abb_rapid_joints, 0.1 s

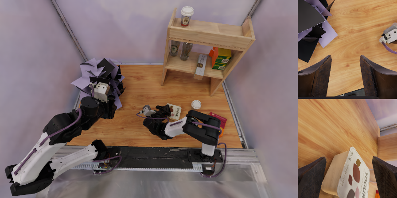R joints 68 109 42 30 71 -22, 279 -66 67, 97 -12 -19, 10 -55 83, 78. L joints -46 43 68 -60 -26 -18, 180 212 294, 83 -23 -52, -26 -97 1, 47. Camera -114 13 855, 51 2 -86, 2 -100 -1
T_ROB_R: MoveAbsJ [67.9,108.6,41.6,30.1,70.8,-22.0], vmax, fine, tool0;
T_ROB_R: g_MoveTo 78.2;
T_ROB_L: MoveAbsJ [-46.5,42.8,68.0,-59.7,-26.3,-17.6], vmax, fine, tool0;
T_ROB_L: g_MoveTo 46.9;

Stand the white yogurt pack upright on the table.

T_ROB_R: MoveAbsJ [69.4,101.2,50.4,3.0,69.4,-3.2], vmax, fine, tool0;
T_ROB_R: g_MoveTo 79.1;
